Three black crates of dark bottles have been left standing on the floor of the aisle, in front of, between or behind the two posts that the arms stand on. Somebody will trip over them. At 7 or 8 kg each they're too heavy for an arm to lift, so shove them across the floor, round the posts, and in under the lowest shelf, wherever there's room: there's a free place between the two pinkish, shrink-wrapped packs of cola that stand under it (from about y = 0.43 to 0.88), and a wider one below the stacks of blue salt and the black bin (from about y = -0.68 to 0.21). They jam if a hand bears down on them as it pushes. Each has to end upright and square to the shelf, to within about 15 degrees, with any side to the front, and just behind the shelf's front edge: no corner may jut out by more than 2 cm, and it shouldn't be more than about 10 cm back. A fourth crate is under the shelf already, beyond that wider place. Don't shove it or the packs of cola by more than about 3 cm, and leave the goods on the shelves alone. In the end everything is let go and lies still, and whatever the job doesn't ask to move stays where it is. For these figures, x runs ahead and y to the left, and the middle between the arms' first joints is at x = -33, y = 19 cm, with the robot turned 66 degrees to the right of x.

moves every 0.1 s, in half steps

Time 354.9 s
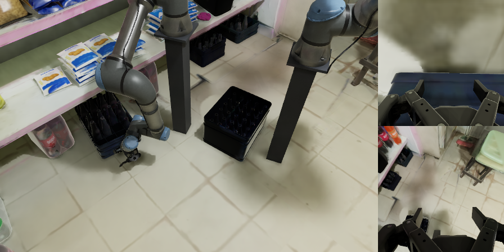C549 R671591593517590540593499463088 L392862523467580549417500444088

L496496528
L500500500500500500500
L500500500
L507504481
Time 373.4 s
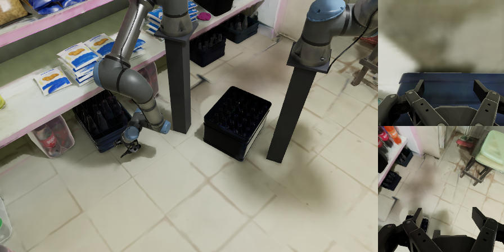C549 R671591593517590540593499463088 L389862536464580548420499440088

L501502492
L491506491502500500500
L484510485
L484510485502502498500
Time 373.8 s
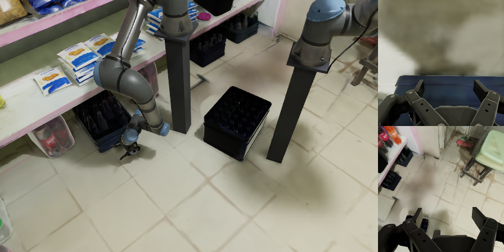C549 R671591593517590540593499463088 L388863534464580548420500440088

L491504503
L498498514502500500500
L496496516
L497496518
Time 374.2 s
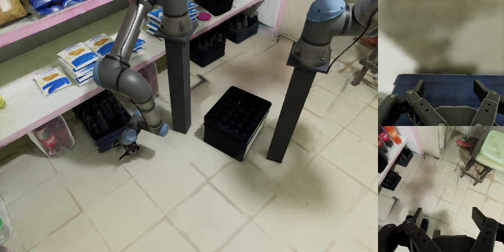C549 R671591593517590540593499463088 L387863535464579549420500440088

L497496520500498500500
L497496522
L497496522
L495496530502498500500
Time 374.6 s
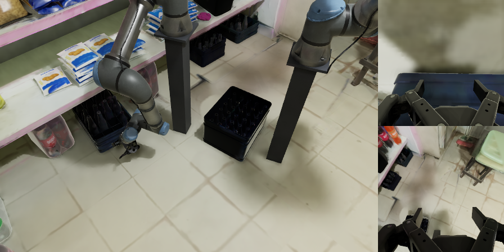C549 R671591593517590540593499463088 L387863536464580548420500440088

L500500500500500500500
L500500500
L508504485
L500502490
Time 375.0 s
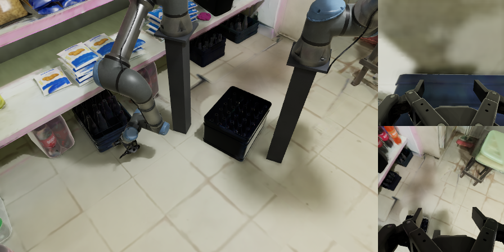C549 R671591593517590540593499463088 L387863536464580548420500440088

L501502492
L497498506
L498496514
L497496520
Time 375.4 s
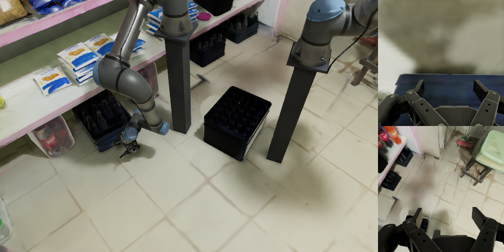C549 R671591593517590540593499463088 L387863537464580548420500440088

L495496517502498500500
L495496519
L497496522
L496494528
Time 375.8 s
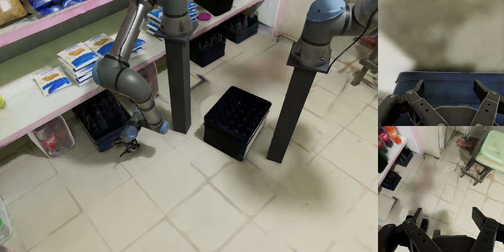C549 R671591593517590540593499463088 L387862538463580547421500439088

L500500500500500500500
L500500500
L506504485
L500502490
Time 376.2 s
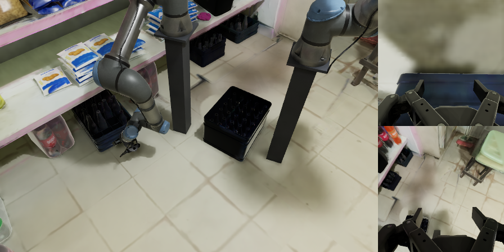C549 R671591593517590540593499463088 L387862538463580547421500439088

L501502492
hold
L499498508
L498496514502500500500
L497496520
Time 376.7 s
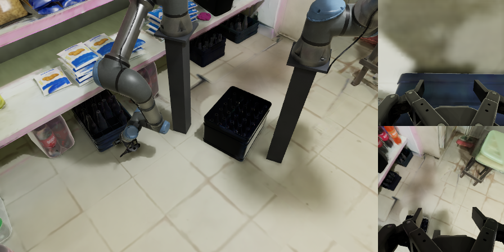C549 R671591593517590540593499463088 L387862538463580548421500439088

L495496519
L495496519
L495496521
L494494527
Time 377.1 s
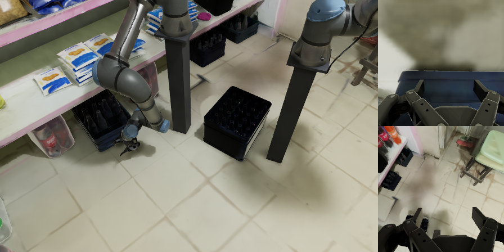C549 R671591593517590540593499463088 L387861539463580547421499439088

L491496531502498500500
L500500500500500500500
L500500500
L511504479
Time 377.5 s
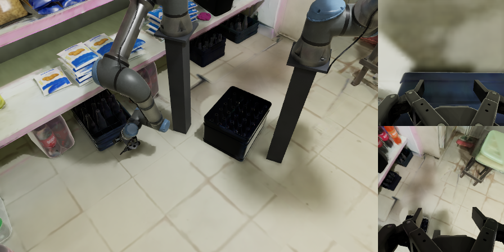C549 R671591593517590540593499463088 L387862541463580547421500439088

L503500482
L491504480
L483508481502500500500
L483510479
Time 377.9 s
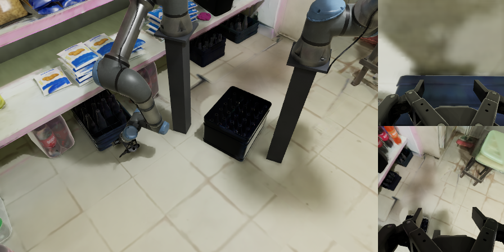C549 R671591593517590540593499463088 L386863537463580547421500439088

L490504498
L496500514
L495496519
L495496519
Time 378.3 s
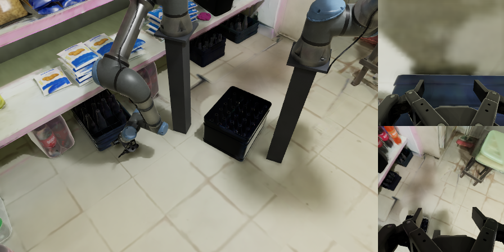C549 R671591593517590540593499463088 L385863538463580548421500439088

L497496520500498500500
L495496519
L497496520
L494496523
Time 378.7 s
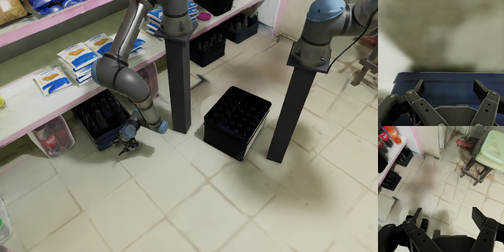C549 R671591593517590540593499463088 L384862540463580547421500438088

L500500500500500500500
L500500500
L505504491
L501500492
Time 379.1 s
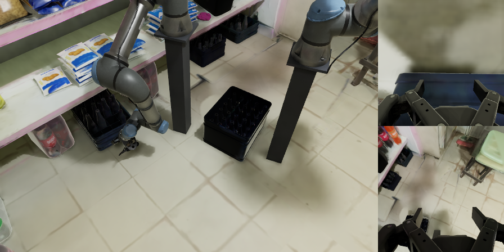C549 R671591593517590540593499463088 L385862540463580547421500438088

L501502492
L497498506
L496496512504500501500
L495494519
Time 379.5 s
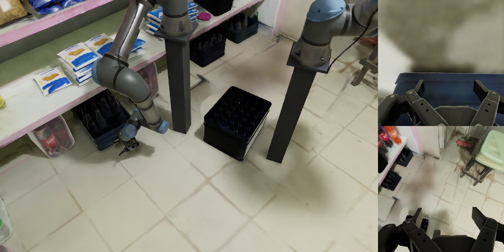C549 R671591593517590540593499463088 L385862541463580548421500438088

L495496517
L493496517
L492494523500498500500
L500500500
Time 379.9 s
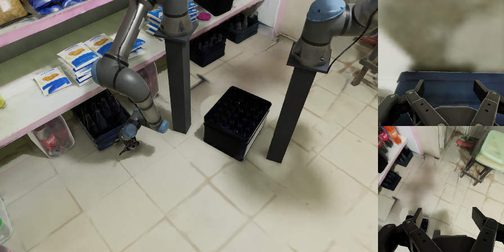C549 R671591593517590540593499463088 L385862541463580547421500438088

L500500500
L508504489
L501502492
L501502492
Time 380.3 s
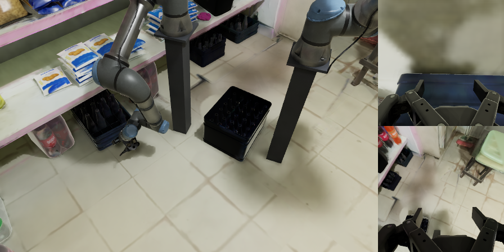C549 R671591593517590540593499463088 L385862540463580547422500438088

hold
L499498508500502500500
L498498514
L495496519
L494496515
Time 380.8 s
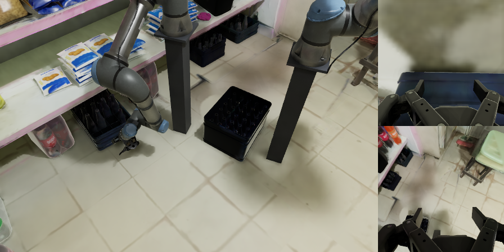C549 R671591593517590540593499463088 L385862542463580547421500438088

L495494519
L495494521
L494494527
L500500500500500500500
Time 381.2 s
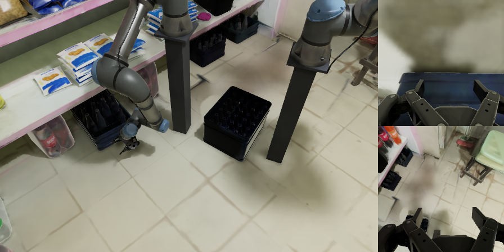C549 R671591593517590540593499463088 L386862542463580547421500438088

L500500500
hold
L505502493
hold
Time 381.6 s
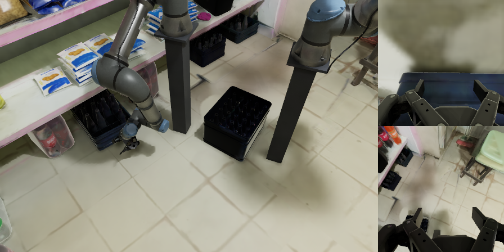C549 R671591593517590540593499463088 L386862542463580547421500438088

L499498506
L496498514502500502500
L495496519
L495496519
L495494519
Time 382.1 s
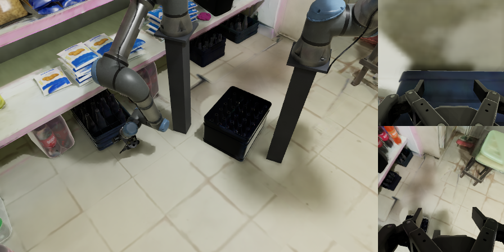C549 R671591593517590540593499463088 L385861543463580547421499438088

L494494527
L491494531
L500500500500500500500
L500500500
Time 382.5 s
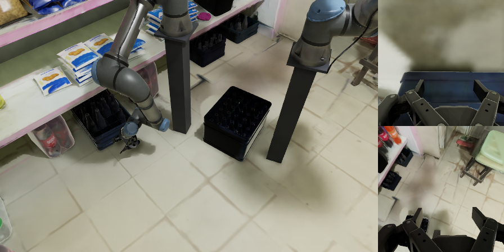C549 R671591593517590540593499463088 L386861543463580546421499438088

hold
L505500495
hold
L493506493
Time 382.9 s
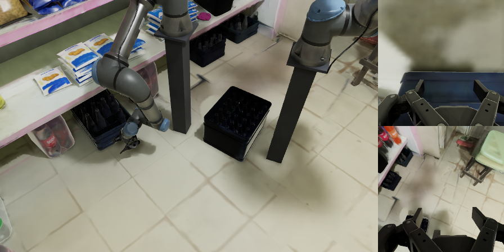C549 R671591593517590540593499463088 L386861543463580546421499438088

L484510483502500500500
L481514481
L488506498
L494500511
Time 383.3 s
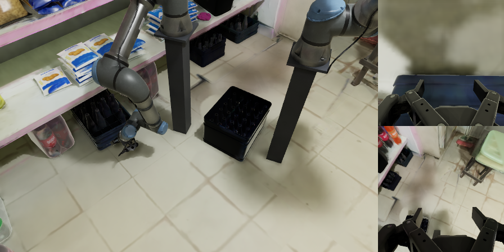C549 R671591593517590540593499463088 L384863540463580547421500438088

L497496520
L495496519502498500500
L495496519
L494494525
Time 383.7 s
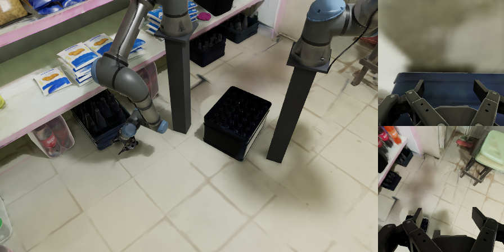C549 R671591593517590540593499463088 L383862542462580546422499438088

L491494531
L500500500500500500500
L500500500
L499496504
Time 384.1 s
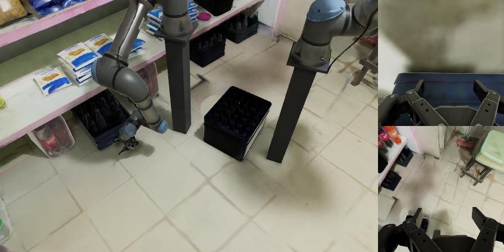C549 R671591593517590540593499463088 L384862542462580547422500438088

L507498495
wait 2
L497498506
L496496512502502500500
L493496519
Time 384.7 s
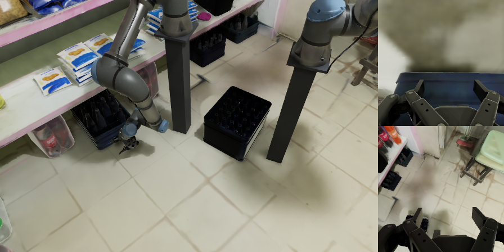C549 R671591593517590540593499463088 L384862543463580547422500438088

L495496519
L495496521
L500500500
L500500500
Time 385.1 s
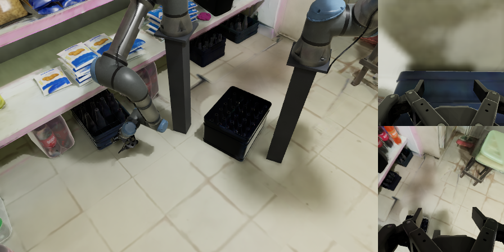C549 R671591593517590540593499463088 L384862543463580547421500438088

L509502493
hold
L499498506
L498496514
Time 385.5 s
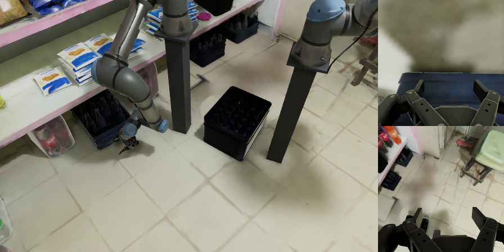C549 R671591593517590540593499463088 L385862543463580548421500438088

L495496519
L495496519500498500500
L495496521
L500500500
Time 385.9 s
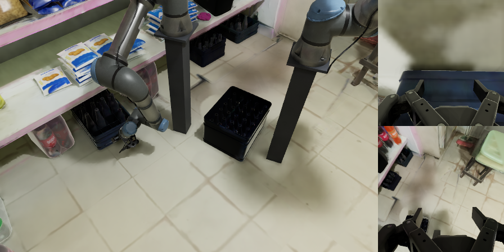C549 R671591593517590540593499463088 L384861544463580547422500438088

L500500500
L509502495
L503502496
hold
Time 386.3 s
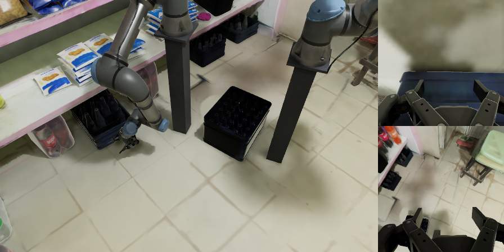C549 R671591593517590540593499463088 L385861544462580547422500438088

L498500510
L497498518
L497496522
L499496522
